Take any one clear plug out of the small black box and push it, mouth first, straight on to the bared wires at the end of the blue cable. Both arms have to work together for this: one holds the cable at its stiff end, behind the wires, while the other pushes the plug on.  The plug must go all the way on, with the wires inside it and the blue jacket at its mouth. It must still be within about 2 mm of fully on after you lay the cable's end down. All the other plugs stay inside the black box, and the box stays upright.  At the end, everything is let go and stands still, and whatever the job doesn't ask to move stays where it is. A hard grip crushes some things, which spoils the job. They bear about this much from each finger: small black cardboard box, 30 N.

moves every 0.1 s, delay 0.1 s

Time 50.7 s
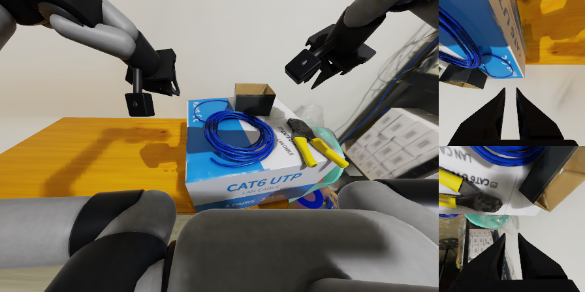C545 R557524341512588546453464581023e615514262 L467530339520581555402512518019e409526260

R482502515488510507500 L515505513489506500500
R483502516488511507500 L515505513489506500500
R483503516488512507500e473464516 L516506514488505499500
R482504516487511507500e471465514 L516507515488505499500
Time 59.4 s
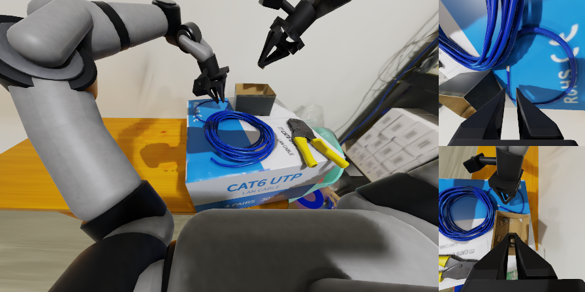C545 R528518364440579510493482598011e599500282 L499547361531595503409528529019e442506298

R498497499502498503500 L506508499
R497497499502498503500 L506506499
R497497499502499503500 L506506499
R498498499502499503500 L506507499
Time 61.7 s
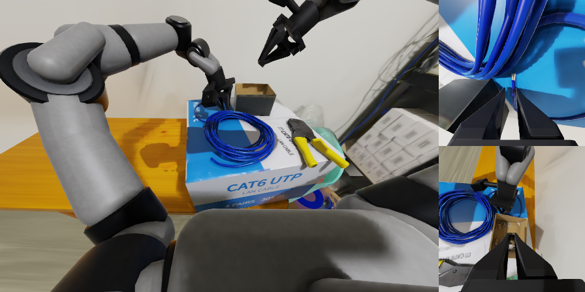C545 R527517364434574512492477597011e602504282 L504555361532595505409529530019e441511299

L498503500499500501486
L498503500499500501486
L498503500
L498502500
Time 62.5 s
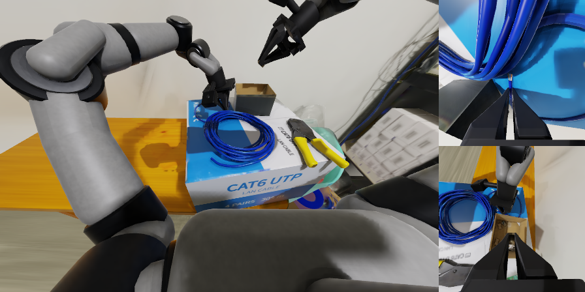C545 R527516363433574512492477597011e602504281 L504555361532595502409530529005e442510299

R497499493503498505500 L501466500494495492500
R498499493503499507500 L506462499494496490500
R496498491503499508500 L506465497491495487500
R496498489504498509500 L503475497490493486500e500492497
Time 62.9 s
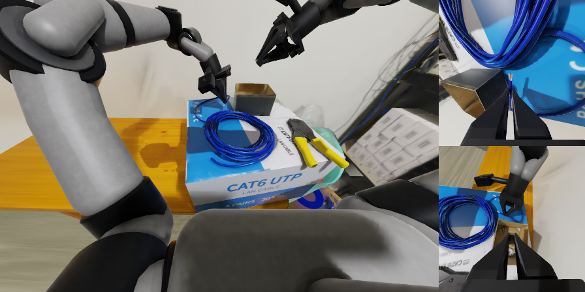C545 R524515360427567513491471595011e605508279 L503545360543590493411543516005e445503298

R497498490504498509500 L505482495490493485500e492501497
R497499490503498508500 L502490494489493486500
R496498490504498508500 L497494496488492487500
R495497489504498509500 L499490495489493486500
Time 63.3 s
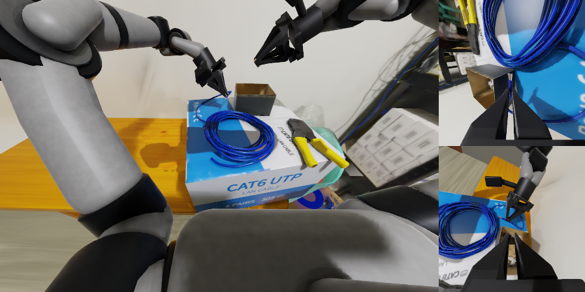C545 R522514355419557514491465593011e609513276 L504540359560578484421561498005e444501297

R496498489504498509500 L501487495490493486500e478512493
R497499490504499508500 L501487494490493486500e472519492
R496498490504499508500 L499489495488492484500
R496498490504498509500 L498491495488492485500
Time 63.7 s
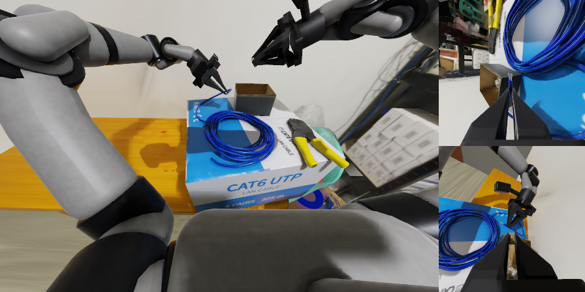C545 R519513350413546515493458590011e612519274 L504537357575563480434572480005e437505295

R497498490504498509500 L498490496488492485500e476519489
R497499490503498508500 L498488497488491484500e475521488
R496498489504498508500e506505491 L497490495488492485500
R495498489504498508500e506503491 L499488496489492485500
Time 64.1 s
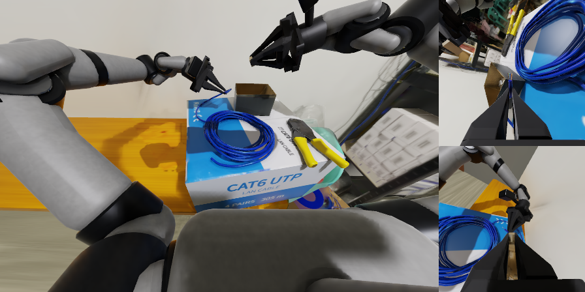C545 R516511345407534514495451587011e614524271 L502535355587545479451577460005e429511291

R497497490504499508500 L499486497489491484500
R497494491505499509500 L498487498489491484500
R496497490504498509500 L497488498489491485500
R492502493503498508500 L497488498489491485500
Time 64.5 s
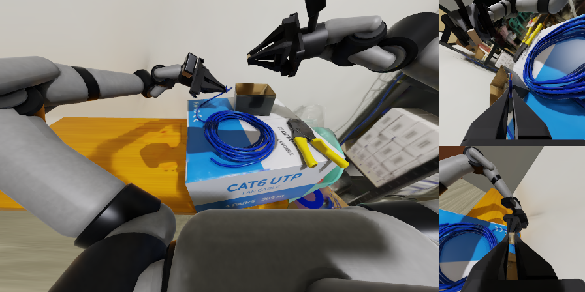C545 R514510341403522513498445583011e616526268 L503532353596524483471577443005e423514286

R490502495504498508500e501498501 L497487498489491485500
R485505500503498507500e498491507 L500487499490491486500
R484506504503498505500 L503489500491493488500
R484504504503498503500 L503490500493494490500
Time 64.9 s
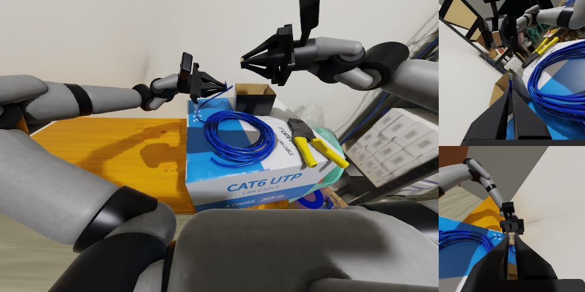C545 R509510339401510510503441581011e616526269 L503530351599505491490570429005e418517282

R492506505 L501492502496496494500
R499507509500501501500 L503493502498497495500
R501506510 L507493502497496494500
R500509510500501501500e498491505 L508494501496496494500
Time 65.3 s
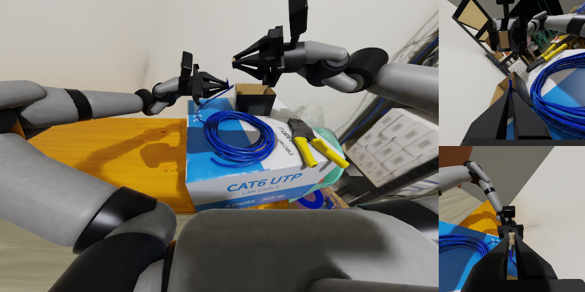C545 R505511339401507508503439579010e615524272 L504529351600496496499565424005e417518280

R500508509e498490505 L507495501497497495500
R497505504 L507494502497497495500
R495503501502499500500 L508494501497497495500
R497506505 L508494500498498496500
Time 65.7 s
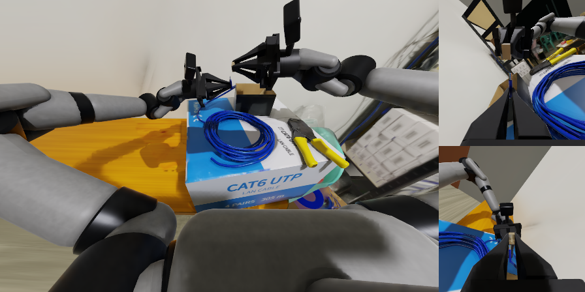C545 R505513342401505509504439579010e614522273 L507528352600490500506561421005e417518281

R499505505 L505495501499498497500
R502503505 L502495501
R503501505 L501495500
R503501505 L501495500
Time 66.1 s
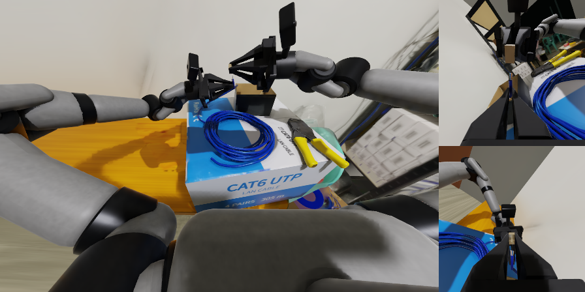C545 R503514341400505508503438579010e613522274 L508528352599488502508559420005e417518281

R503501505 L501495501
R503502505 L501495501
R502502503 L500496501
R501501502 L500498500
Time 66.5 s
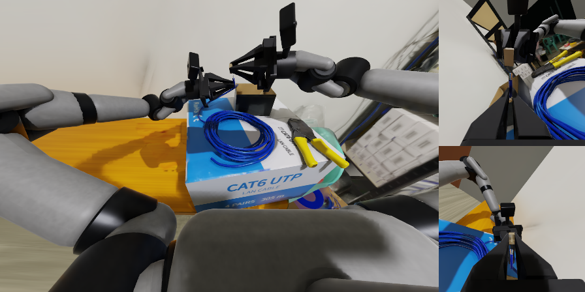C545 R504515342401505509504438579010e613522274 L508528352599488502509559420005e417518281

hold
hold
hold
hold
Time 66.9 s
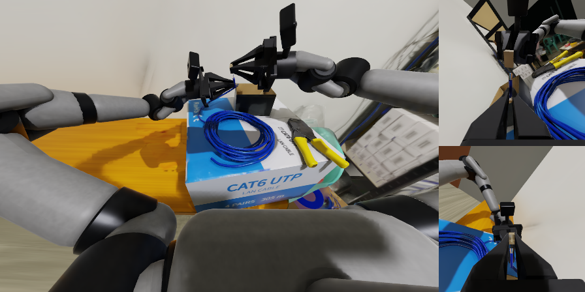C545 R504515342401505509504438579010e613522274 L509527352599488502509559420005e417518281

R501503501
R502505503
R502504502
R502504502
R501505503
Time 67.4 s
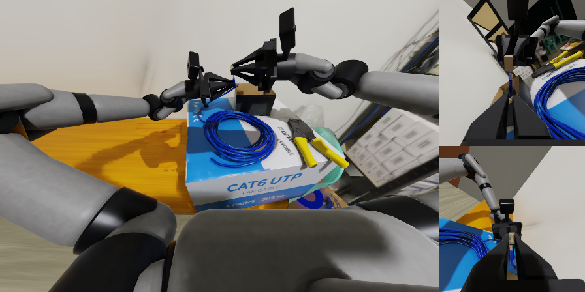C545 R505516343401505510505438579010e613522275 L509527352599487502509559420005e417518281

R501505503e499492502
R500505502e499491502
R499503501
R499503500
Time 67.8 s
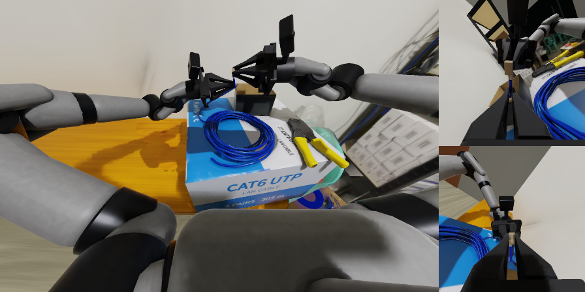C545 R506518345401505509505439579010e613521275 L509528352599488503510558419005e417518281

R500505501
R501505503
R500504503
R501504503
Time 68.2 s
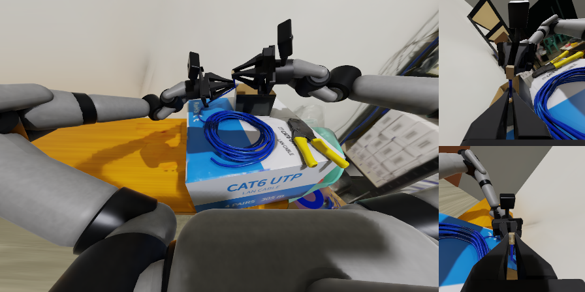C545 R506519346401505509504438579010e613521276 L509527352599487503510559420005e417518281

R501504503
R501504503e498493502
R501505503e498493502
R500503503
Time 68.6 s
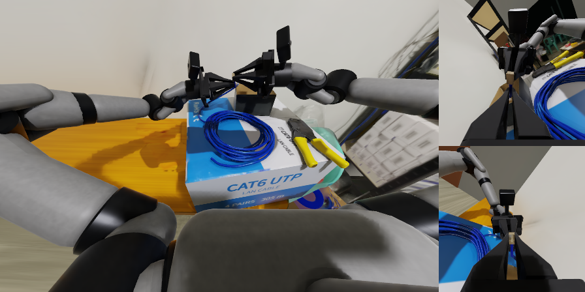C545 R506521347401505509504439579010e612520277 L509527352599488503510559420005e417518281

R500503502
R501505503
R501507505
R501507505
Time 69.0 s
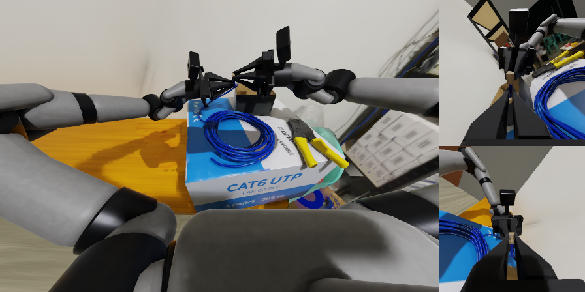C545 R506521347400504508504437578010e612519277 L509528352599488503510559420005e417518281

R502506504
R502505504
R502505504
R502505504
R502505504
R502505504
R502505504
R502505504
R502504504499501500518
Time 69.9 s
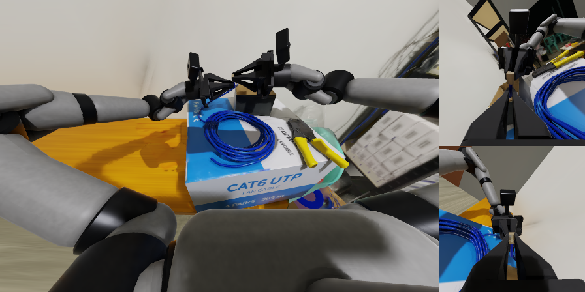C545 R506521348400504508504437578010e612519278 L508528352599488503510558419005e417519281

R502505504499501500518
R501503501499500500511
R498498498
R499498498
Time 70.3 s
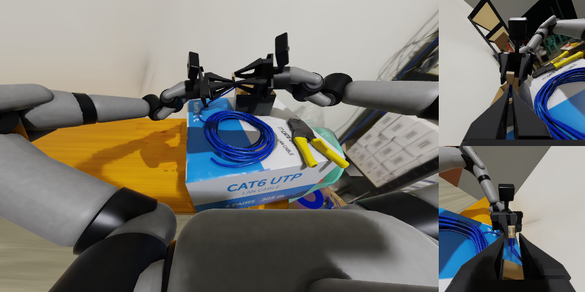C545 R507523349401504509505439579027e612520278 L508527352599487503510559420005e417518281

R499499498
hold
R514498498
R527497497
R535490498 L499502502505503506500
R533486497 L499504504510506511500
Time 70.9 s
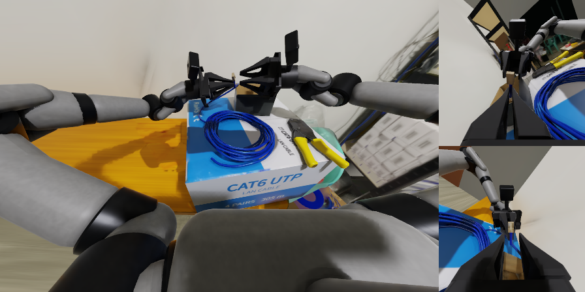C545 R513522349401505509504439579028e614522274 L508528352599488502509560420005e418518281

R530481495 L498504507513507514500
R530480496 L500505504513507514500
R531481497 L500506504513507514500
R532480498 L500506504513508514500
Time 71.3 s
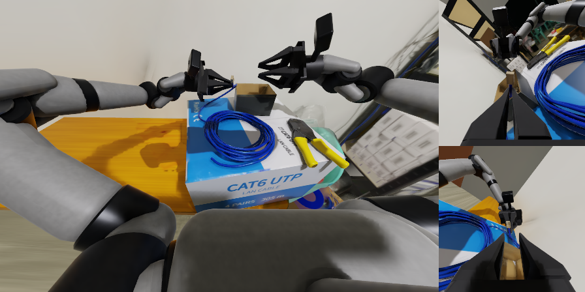C545 R525516347400506508503438579027e618527267 L507529354600506493490572431005e421515285

R520487500 L500506505513507514500
R508494500 L500506504513507514500
L500505504513508514500
L499505505513507514500
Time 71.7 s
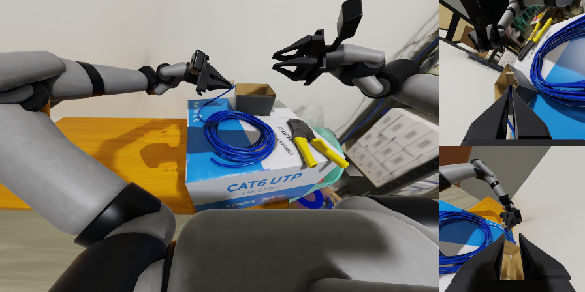C545 R531512347401505509504438578027e619529264 L507531356595527486470579447005e426512289

L500506505513507515500
L499506505513507515500
L499505505513507514500
L499505505513508514500e510503509
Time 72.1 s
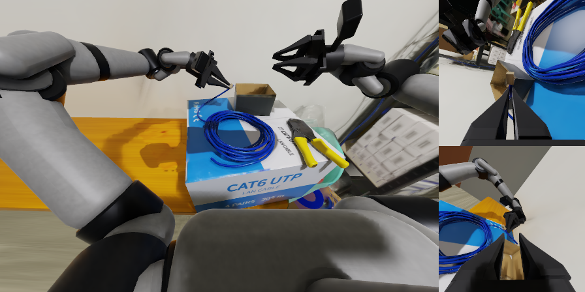C545 R531512347401505509504438578028e619529264 L506532358586548484450579465005e432509292

L499506505513508514500e509506509
L498508506512507513500
L496512507511506514500
L497510507512506514500
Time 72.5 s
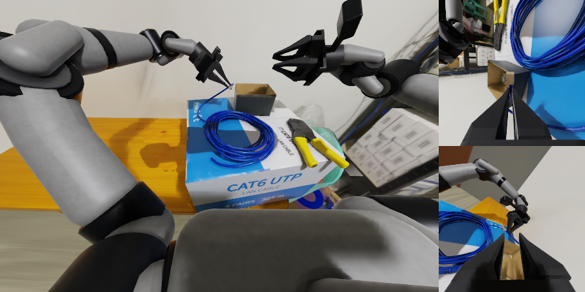C545 R531512347401505509504438578028e619529264 L506533360574566487433573486005e436508295

L498507506513507514500
L499504506513507514500e510504507
L498507506513507514500e507507506
L497512506512506513500
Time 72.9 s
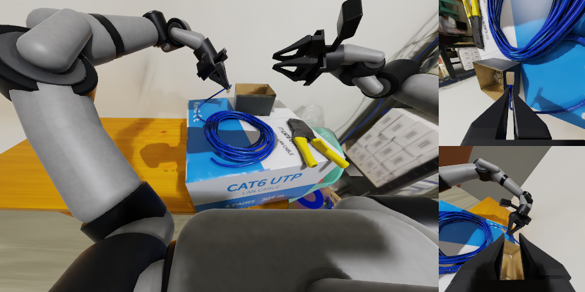C545 R531512347401505509504438578028e619529264 L506534362558581494419559507005e440508298

L496525505511506514500
L498529504511506513500
L500520502506503507500
L499519502503502505500
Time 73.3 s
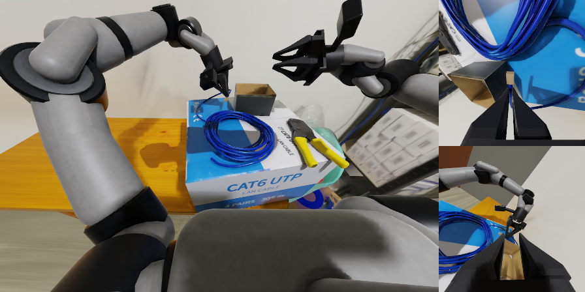C545 R531512347401505509504438578028e619529264 L505542363541591505411539523005e441512299

L499518501504503505500
L500518500504503504500
L500516500503501503500e497501498
L499514501502501503500e498496498
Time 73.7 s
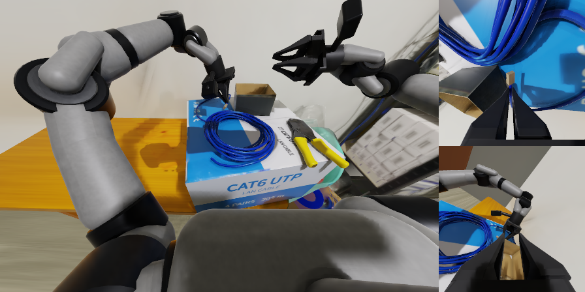C545 R531512347401505509504438578028e619529264 L505549363535593509409531529005e441515300

L499506501502501503500
L499506502
L499508501
L499510501
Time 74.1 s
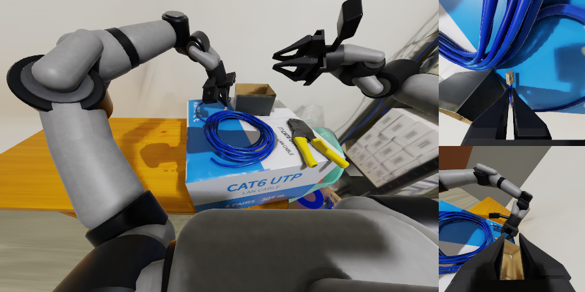C545 R531512347401505509504438578028e619529264 L504551364531594511409527531005e440514299

L500509500e498494498
L500507500e498491497
L498503501
L498502502
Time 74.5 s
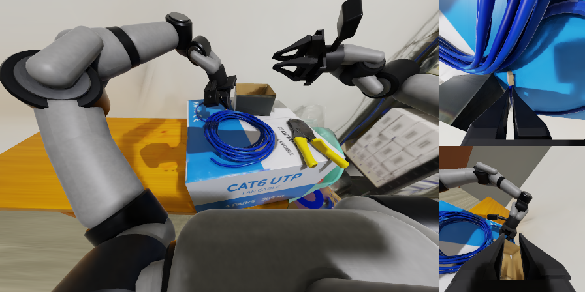C545 R531512347401505509504438578028e619529264 L505553363532594511409528532005e440513299

L498503502
L497503502
L498503502
L498503501
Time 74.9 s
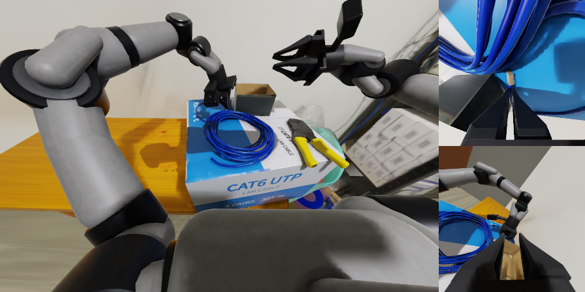C545 R531512347401505509504438578028e619529264 L505553363533594511409528531005e440513299

L499502501
hold
hold
hold
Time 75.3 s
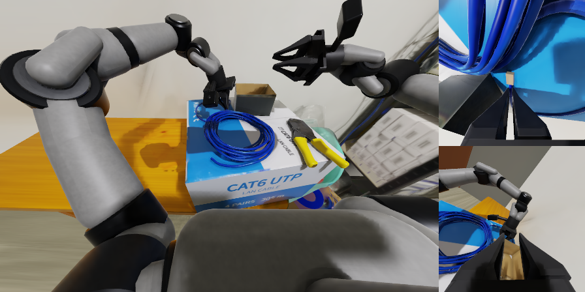C545 R531512347401505509504438578028e619529264 L504554363532594511409527531005e440513299

hold
L501499499500500499519
L501499499501500499519
L501501500500500500512
L500500500
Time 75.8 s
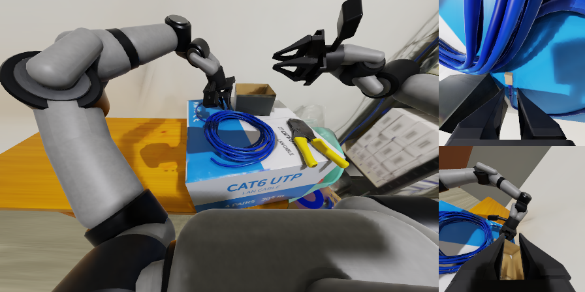C545 R531512347401505509504438578028e619529264 L504554364532594511409528530022e440513299

L500500499
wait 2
L500487499
L500473498
L499464496
L499464494
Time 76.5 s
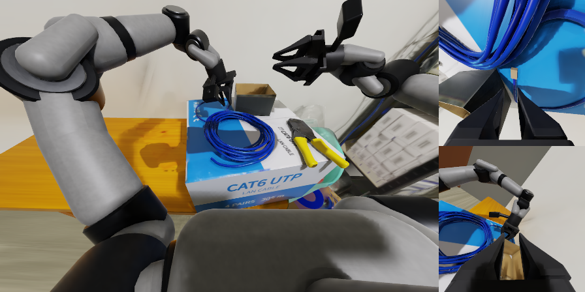C545 R531512347401505509504438578028e619529264 L505548363534594510409529530023e441509298

L499466493
L499467492
L499481495
L500494498
